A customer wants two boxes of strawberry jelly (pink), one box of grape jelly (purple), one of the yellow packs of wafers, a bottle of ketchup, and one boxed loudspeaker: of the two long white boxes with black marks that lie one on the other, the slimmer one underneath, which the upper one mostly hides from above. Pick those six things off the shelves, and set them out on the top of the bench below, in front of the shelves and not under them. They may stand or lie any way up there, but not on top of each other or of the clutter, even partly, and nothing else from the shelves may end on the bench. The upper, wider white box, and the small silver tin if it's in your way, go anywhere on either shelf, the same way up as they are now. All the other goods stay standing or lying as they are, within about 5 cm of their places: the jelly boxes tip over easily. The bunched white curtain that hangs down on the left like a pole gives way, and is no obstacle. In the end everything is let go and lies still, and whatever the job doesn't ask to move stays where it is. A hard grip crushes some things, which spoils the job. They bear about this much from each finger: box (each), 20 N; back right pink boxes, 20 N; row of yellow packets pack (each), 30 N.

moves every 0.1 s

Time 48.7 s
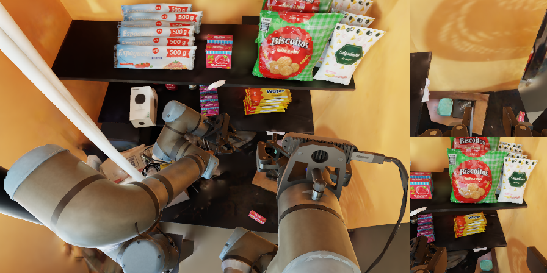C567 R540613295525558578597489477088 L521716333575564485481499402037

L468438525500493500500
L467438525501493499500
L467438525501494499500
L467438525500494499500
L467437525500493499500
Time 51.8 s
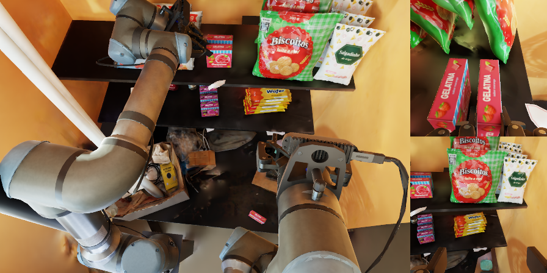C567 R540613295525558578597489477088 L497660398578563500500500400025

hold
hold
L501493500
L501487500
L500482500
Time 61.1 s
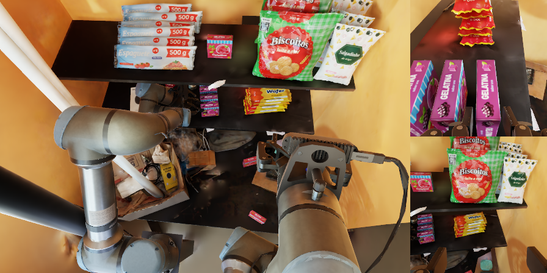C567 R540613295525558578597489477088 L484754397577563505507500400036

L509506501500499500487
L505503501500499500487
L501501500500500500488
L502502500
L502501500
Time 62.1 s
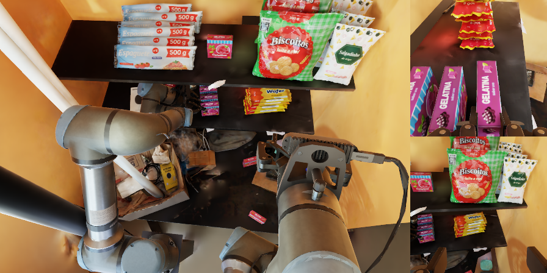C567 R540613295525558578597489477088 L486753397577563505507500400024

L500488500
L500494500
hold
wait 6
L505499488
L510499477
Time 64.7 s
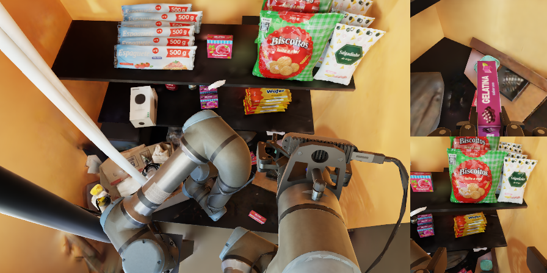C567 R540613295525558578597489477088 L532795339565567536547502412024

L522569483501489497500
L514571487501490497500
L510572489501490496500
L504573493500494497500
L502573495500497499500
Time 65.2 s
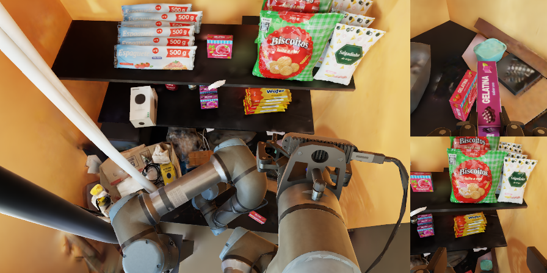C567 R540613295525558578597489477088 L538828334563563546559500419024

L499562497
L499551498
L499536499
L499529499
L499520499
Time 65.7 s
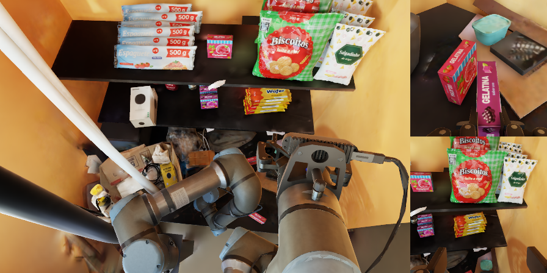C567 R540613295525558578597489477088 L538846334563563546559500419024

L499516499
L499509499
L498505499
L499502499
L499502499
L499502499
L498502499
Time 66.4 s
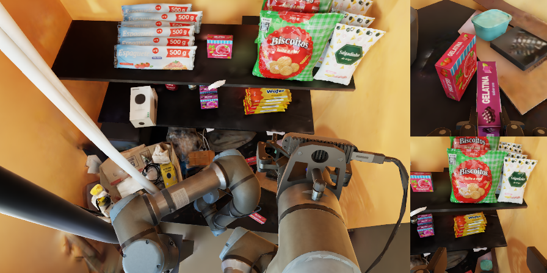C567 R540613295525558578597489477088 L538849333563563546559500419024

L499502499
hold
hold
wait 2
L500501500500500500513
L500501500500500500513
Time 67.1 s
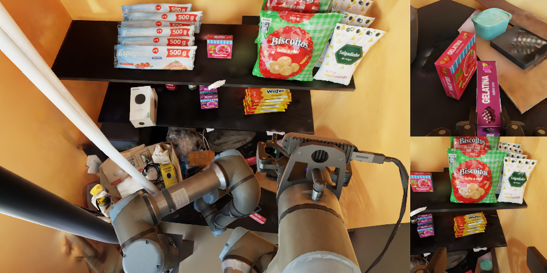C567 R540613295525558578597489477088 L538850333562563546559500419030

L497491498500500500512
L494480496
L489459496
L486447496
L482434502501497499500
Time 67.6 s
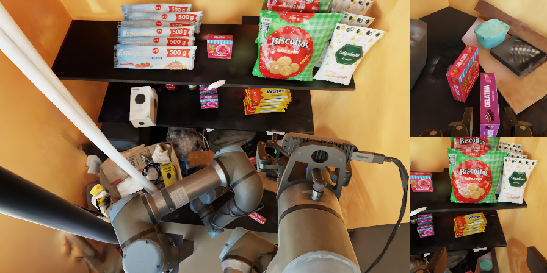C567 R540613295525558578597489477088 L533836331562563546559500420037

L480431507502495498500
L478428515503490498500
L477429517504487497500
L475431521505483497520
L472434522505483497520
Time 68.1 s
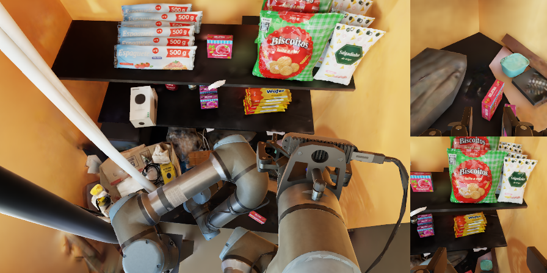C567 R540613295525558578597489477088 L522804338554559560573502432044

L467437525505482497519
L463439526505482497506
L458444529505482497500
L455447530505482497500
L451452532505481498500
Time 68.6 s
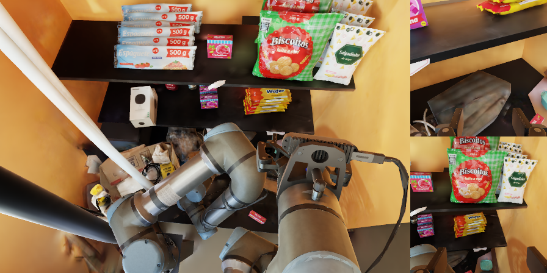C567 R540613295525558578597489477088 L506781350539552576588503453057

L449454532505481498500
L446457534505481498500
L446458534505481498500
L446458534505480498500
L447458534505480498500
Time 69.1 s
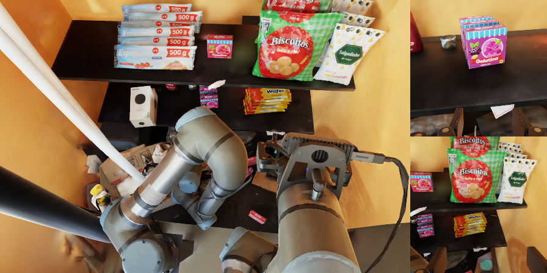C567 R540613295525558578597489477088 L480759367512544589599503486057

L447459538505480498500
L449460541505480499500
L452462546505482499500
L454465548504483499500
L457468553503489499500
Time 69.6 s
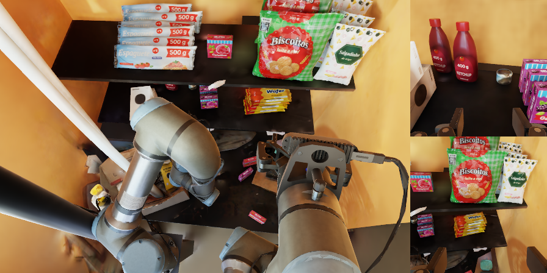C567 R540613295525558578597489477088 L458742388486538591599501515057

L460470556502494499500
L466476561
L471480564
L479487557
L484492549
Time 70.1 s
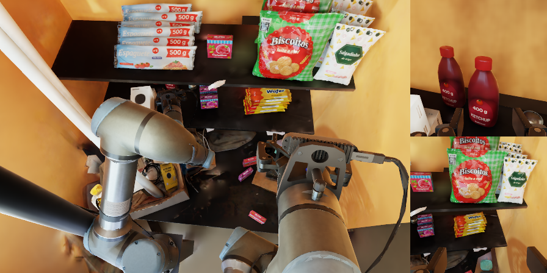C567 R540613295525558578597489477088 L446733415484537591598500518057

L491498535
L493499527
L496500513
L497500506
hold
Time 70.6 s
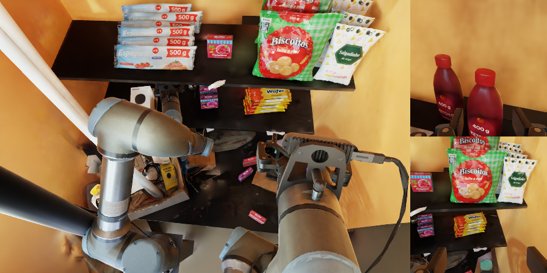C567 R540613295525558578597489477088 L443733424484537591598500518057

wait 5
L498500511
L496500522
L493500534
L492500538
L493500534
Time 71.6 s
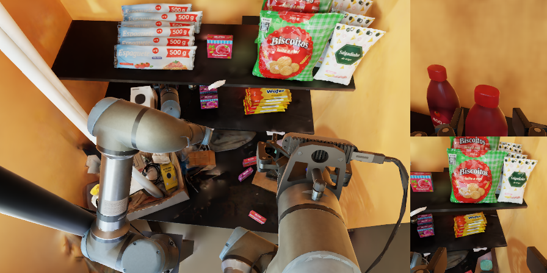C567 R540613295525558578597489477088 L442733434484537591598500518057

L494501528
L496501519
L497500516
L499500508499500500474
L499500504499500500474
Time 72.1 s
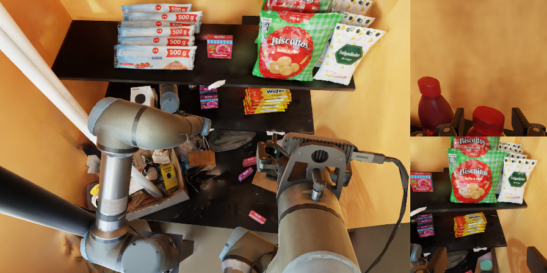C567 R540613295525558578597489477088 L440733444484537591598500518055

L499501501500500500476
L499498501501500500491
L500497501
L500497500
L500493500
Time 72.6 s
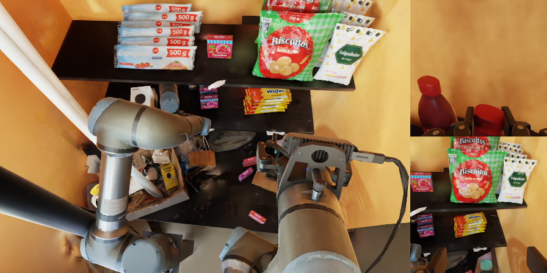C567 R540613295525558578597489477088 L440733444484538591598500518033

L500489500
L500486500
L500485500
L500489500
L500494500
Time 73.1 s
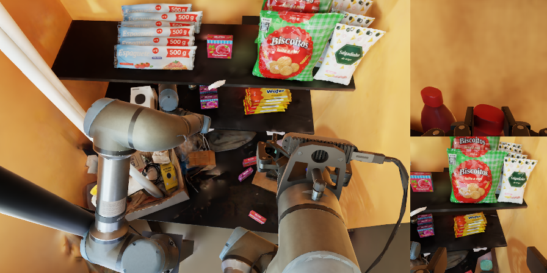C567 R540613295525558578597489477088 L440729444484537591598500518033

hold
hold
L505499487
L510498475
L519496453
L523495441
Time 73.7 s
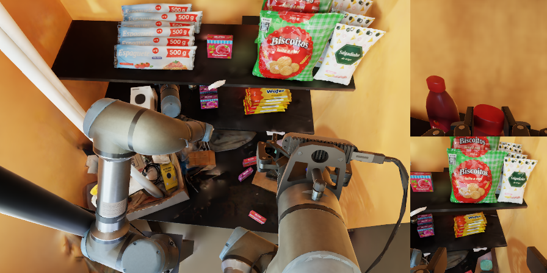C567 R540613295525558578597489477088 L444728432483538591598500518033

L527495431
L527495431
L528495430
L528495430
L529496431
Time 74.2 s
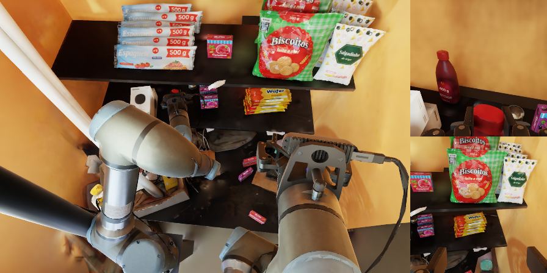C567 R540613295525558578597489477088 L455726400483537591598500518033

L529498431500501500500
L535504435499506500500
L539509437499511500500
L547520446499516500500
L551528452499518501500
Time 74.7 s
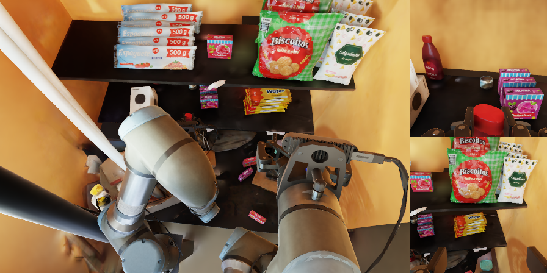C567 R540613295525558578597489477088 L470728373494538592600500506033

L556538466499519501500
L557543473499519501500
L557549486500518500500
L557551491500518500500
L556554497500518500500
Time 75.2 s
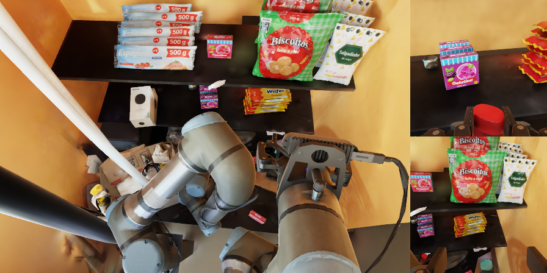C567 R540613295525558578597489477088 L495748362521539590597501477033

L555554497500518500500
L551558497500517500500
L547560496500517500500
L541564494500516500500
L537566493500516499500
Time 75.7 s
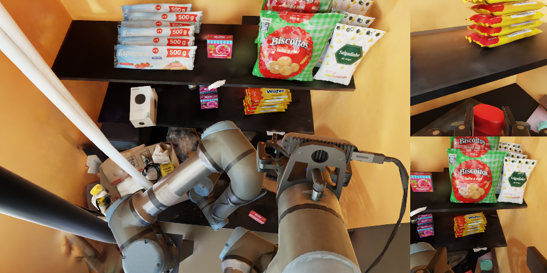C567 R540613295525558578597489477088 L520778359547539579586501449033

L529570491500514499500
L523572490500514499500
L514573489501509500500
L508574489501505500500
L503565491
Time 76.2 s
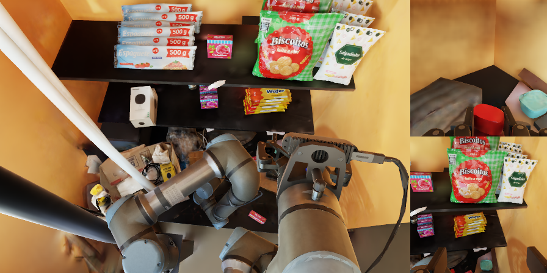C567 R540613295525558578597489477088 L529807355559537572577500437033

L501555494
L500538497
L500531498
L500520499
L500517499
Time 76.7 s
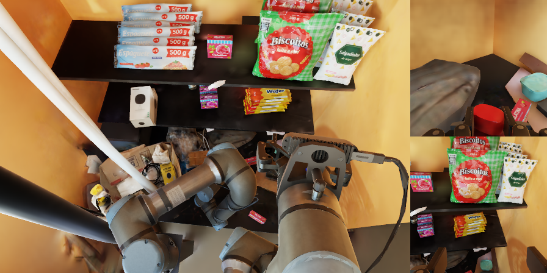C567 R540613295525558578597489477088 L529826354559537572577501436033

L499509499
L499505499
hold
hold
L499501499499500500524
